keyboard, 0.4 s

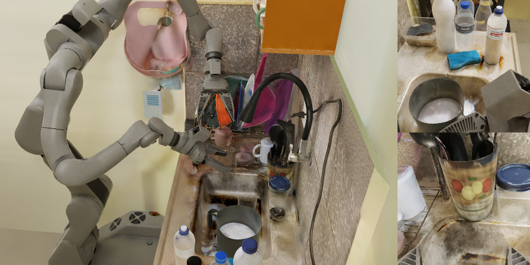R 106 988 1237, 81 57 17, 12 12 -99, 79. L 64 804 1262, 1 64 -77, -100 0 -1, 119. Camera 1246, 0 56 83, 100 0 0

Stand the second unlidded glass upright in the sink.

R> d14 f79 w23 k4 e2 x41 L> w1
